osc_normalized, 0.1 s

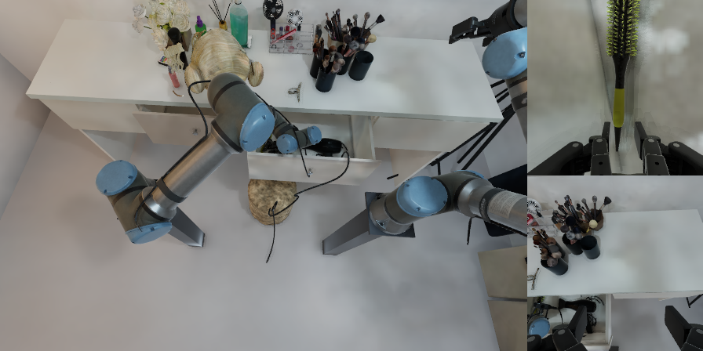R 374 -516 425, 51 1 -86, -2 -100 -2, 88. L 357 10 -234, 15 60 -78, -17 -76 -62, 31. Camera -277 11 935, 39 1 -92, 6 -100 2

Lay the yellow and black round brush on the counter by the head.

[0.000, 0.000, 0.000, 0.000, 0.000, 0.000, -1.00, 0.004, 0.008, -0.013, 0.001, 0.003, 0.000, 0.29]
